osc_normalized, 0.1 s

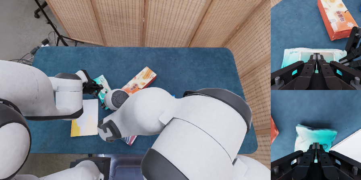R 396 173 52, 28 32 -91, -75 66 0, 1. L 458 218 95, 36 -52 -78, -83 -56 -1, 1. Camera 137 11 862, 38 1 -93, 4 -100 1

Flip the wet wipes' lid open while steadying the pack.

[0.000, 0.000, 0.000, 0.000, 0.000, 0.000, 1.00, 0.008, -0.014, -0.001, 0.000, 0.000, 0.000, 0.99]
